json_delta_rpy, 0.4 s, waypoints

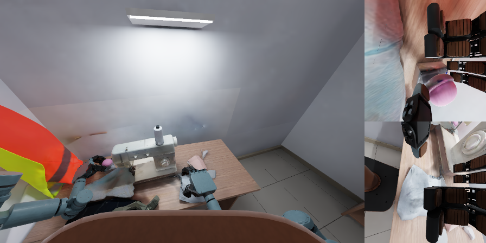R 333 -20 109, -5 39 -92, -99 11 10, 81, tips -74 -62 116, -96 -155 118, -73 -168 115, -14 -82 62, 5 -92 52. L 486 557 53, 32 -48 -82, 67 72 -16, 58, tips -68 71 109, -85 146 116, -57 146 113, -12 82 59, 8 92 54. Base. Camera 54 0 711, 84 0 -55, 0 -100 -1

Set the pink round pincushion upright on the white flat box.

{"right": {"position": {"x": -0.3, "y": 0.2, "z": -0.1}, "rotation": {"roll": -0.1, "pitch": 0.0, "yaw": 0.0}, "grip": 0.58, "thumb": {"thumb_x": 0.2, "thumb_y": -0.2, "thumb_z": -0.1}, "index": {"index_x": 0.3, "index_y": 0.5, "index_z": 0.1}, "middle": {"middle_x": 0.3, "middle_y": 0.6, "middle_z": 0.1}, "little": {"little_x": 0.0, "little_y": -0.1, "little_z": 0.3}}, "left": {"position": {"x": 0.2, "y": -0.2, "z": -4.1}, "rotation": {"roll": 0.0, "pitch": 0.1, "yaw": 0.0}, "grip": 0.38, "thumb": {"thumb_x": 0.2, "thumb_y": -0.7, "thumb_z": 0.4}, "middle": {"middle_x": 0.2, "middle_y": -0.6, "middle_z": -0.1}, "ring": {"ring_x": 0.0, "ring_y": -0.1, "ring_z": -0.2}, "little": {"little_x": 0.0, "little_y": 0.1, "little_z": 0.2}}}
